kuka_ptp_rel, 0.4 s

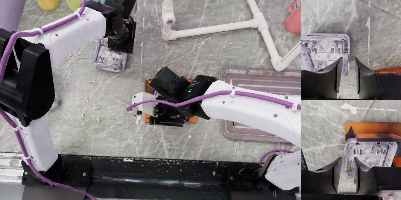R joints 54 97 56 -32 -13 -36, 176 -29 39, 0 38 -92, 100 4 1, 30. L joints -25 119 89 -39 -7 -17, 410 122 56, 39 -5 -92, -13 -99 0, 29. Camera -2 7 706, 34 3 -94, 3 -100 -2

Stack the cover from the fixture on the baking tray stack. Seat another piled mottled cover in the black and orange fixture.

R: PTP_REL {A1 -0.03, A2 -0.05, A3 0.03, A4 0.13, A5 -0.26, A6 0.00}
L: PTP_REL {A1 0.30, A2 0.04, A3 0.11, A4 -0.09, A5 0.17, A6 0.26}
L: GRIP(29.6)
